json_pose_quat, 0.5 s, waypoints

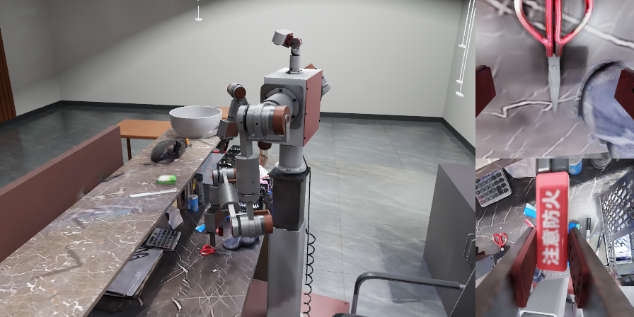R 382 -134 369, 22 18 -96, -7 -98 -20, 21. L 270 188 73, -1 1 -100, 5 -100 -1, 84. Camera -429 1654 1043, 36 -87 -34, -93 -38 0
{"right": {"position": [0.382, -0.134, 0.369], "rotation": [0.097, -0.988, 0.047, -0.108], "gripper": 0.021}, "left": {"position": [0.270, 0.188, 0.073], "rotation": [0.003, -1.000, -0.023, 0.005], "gripper": 0.084}}

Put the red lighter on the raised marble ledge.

{"right": {"position": [0.396, -0.128, 0.387], "rotation": [0.102, -0.987, 0.002, -0.121], "gripper": 0.015}, "left": {"position": [0.272, 0.187, 0.075], "rotation": [-0.003, -1.000, -0.023, 0.005]}}
